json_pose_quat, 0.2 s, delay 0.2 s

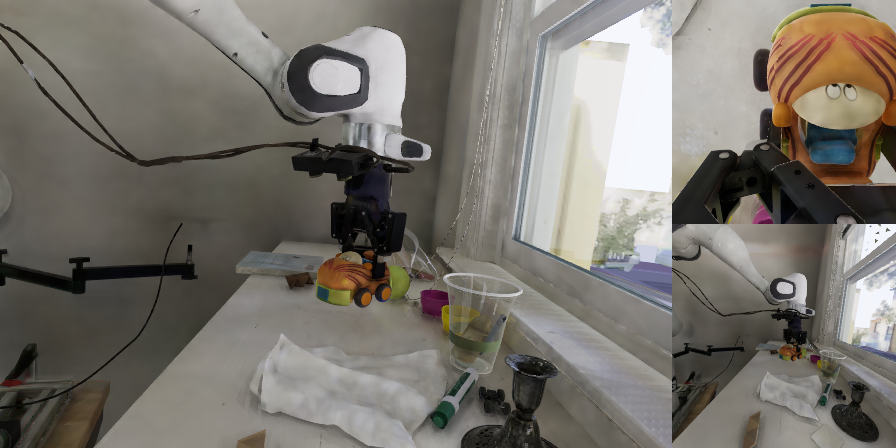R 542 5 86, 2 0 -100, -40 92 -1, 66. Camera 317 -586 240, 28 95 -14, 96 -27 8
{"arm": {"position": [0.542, 0.005, 0.086], "rotation": [0.011, -0.206, 0.979, -0.003], "gripper": 0.066}}

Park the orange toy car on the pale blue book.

{"arm": {"position": [0.539, 0.006, 0.087], "rotation": [0.002, -0.193, 0.981, -0.002], "gripper": 0.026}}
